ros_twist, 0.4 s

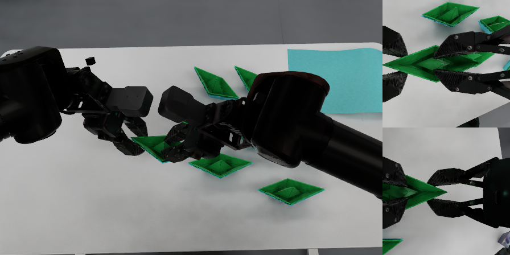R 429 62 144, 13 59 -80, 98 -22 0, 18. L 442 121 126, -9 -39 -92, -97 23 0, 21. Camera 152 1 857, 42 1 -91, 1 -100 0

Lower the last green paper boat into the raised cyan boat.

right_twist: {linear: {x: 0.001, y: 0.000, z: -0.003}, angular: {x: 0.00, y: -0.01, z: 0.00}}
right_gripper: {position: 0.067}
left_twist: {linear: {x: 0.000, y: 0.000, z: 0.000}, angular: {x: 0.00, y: 0.00, z: 0.00}}
left_gripper: {position: 0.018}
